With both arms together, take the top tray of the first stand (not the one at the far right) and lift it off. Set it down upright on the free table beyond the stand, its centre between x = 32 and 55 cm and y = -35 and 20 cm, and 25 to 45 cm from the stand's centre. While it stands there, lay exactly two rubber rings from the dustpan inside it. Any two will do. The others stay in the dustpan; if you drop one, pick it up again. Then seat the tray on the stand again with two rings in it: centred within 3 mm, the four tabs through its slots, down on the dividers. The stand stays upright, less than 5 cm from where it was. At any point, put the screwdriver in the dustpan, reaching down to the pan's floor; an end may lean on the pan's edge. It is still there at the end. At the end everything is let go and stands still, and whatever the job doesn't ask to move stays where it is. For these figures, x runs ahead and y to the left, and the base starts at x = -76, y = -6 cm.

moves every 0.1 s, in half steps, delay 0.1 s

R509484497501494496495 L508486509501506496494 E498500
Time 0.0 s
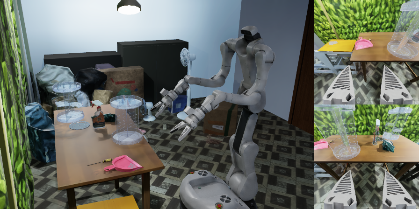C520 R495716785427564475468500595119e637658821 L531711669426561471465503594119e674657710 E500530

R522466497504490493494 L516466520501512492494
R534440494508484490484 L527446532503518486483
R541424493508478488488 L533430539504522482487
R546412494509476486481 L539420541501526485480
R525444500506486494487 L523446520499516489487
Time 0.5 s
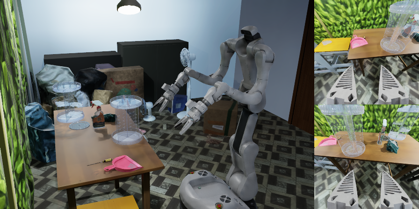C520 R503704784437571469456499590096e632658827 L537700677430569483479503598095e673654702 E500530

R530444510510486491495 L529450520501516485494e508392332
R523462501508490490500e403454636 L521466511499510485500e502396349
R544434513513482485486e377426657 L546442520499518477486e493362333
R567410520517474480486e360394666 L568422529499524470486e485326324
R588392526521468475478e351360673 L588404540499532466478e478294328
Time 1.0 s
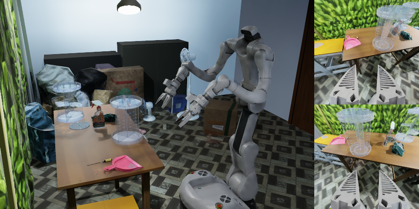C520 R509696779443574464447500585074e620653843 L539693685432573493491501600073e673643684 E500530

R605378533524462472487e350334665 L605394544498536461487e471272341
R586396546523472476485e378348643 L596410522497528465485e480296371
R595392557522480478492e399348631 L606404519498522470493e493310394
R602388560522486480500e419346621 L607400521498514474500e505324415
R600398555518496485495e441340624 L599408527499508483495e519350439
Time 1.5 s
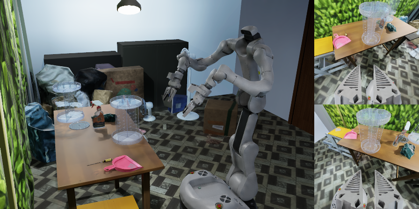C520 R524683776459582460432501573046e603636863 L550681699443582507510499599046e670619664 E500530

R591408550514504490495e462334618 L582420527499502491494e529378457
R561422546510510495500e480350597 L552440515e528414474
R528428530505512504495 L538456525498498499495
R533438509503510505494 L538462536500498500495
R539444503501508504500 L535462535
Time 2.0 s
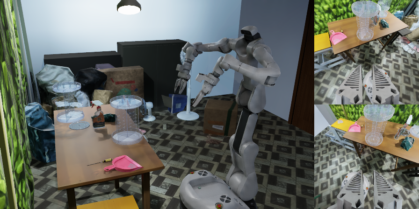C520 R547670782468589469433502574037e596606882 L568667709450586510513496599037e675595656 E500530

R530430499497508508495 L535462533501498503494
R537436498498506506495 L538460538501500503494
R532434494498506506500 L540470539
R535432491497506508494e506394508 L536464537501500503495
R539432490499506508494e507392504 L532460538503498505495
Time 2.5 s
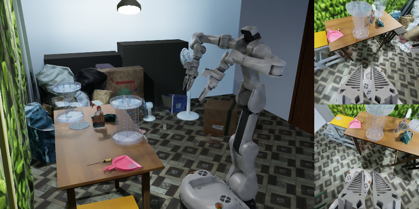C520 R562665785469591473436502577028e597585888 L579661721451586512514494599028e679581654 E500530

R542436489498506506500e506398500 L532468536
R518446489497504508500e506426500 L516472520
R508456490497502508495 L504468514499500504494
R525476496499502502495 L511476518499500502494
R529486501 L507472517
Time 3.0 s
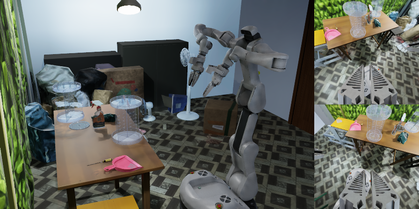C520 R571656784467591474439501579019e599569889 L588658729452587513514492599020e681572654 E500530

R521486501 L502472513
R515488499502502501500e501458492 L497474508500498506500
R515490499e499454489 L496476505500498506500
R509490499 L502488507
R509492499 L504492508
